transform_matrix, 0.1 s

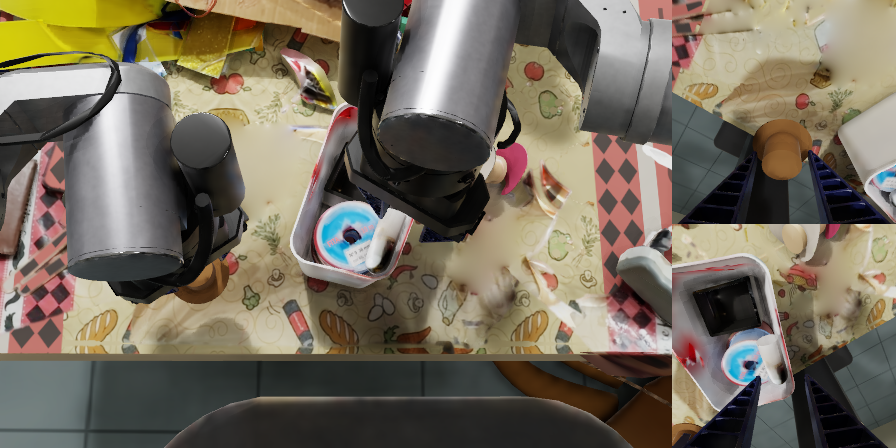R 315 -91 146, -6 -4 -100, -53 -84 6, 42. L 278 104 116, 0 0 -100, 57 -82 0, 50. Camera 148 1 858, 23 -4 -97, -1 -100 4
right matrix: 0.843 -0.534 -0.061 0.315 -0.537 -0.843 -0.037 -0.091 -0.032 0.064 -0.997 0.146; gripper: 0.042
left matrix: 0.821 0.571 -0.003 0.278 0.571 -0.821 -0.002 0.104 -0.004 0.000 -1.000 0.116; gripper: 0.050

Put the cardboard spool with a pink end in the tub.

right matrix: 0.798 -0.601 -0.047 0.319 -0.601 -0.799 0.014 -0.100 -0.046 0.017 -0.999 0.146
left matrix: 0.795 0.606 -0.003 0.271 0.606 -0.795 -0.003 0.081 -0.004 0.001 -1.000 0.131; gripper: 0.007
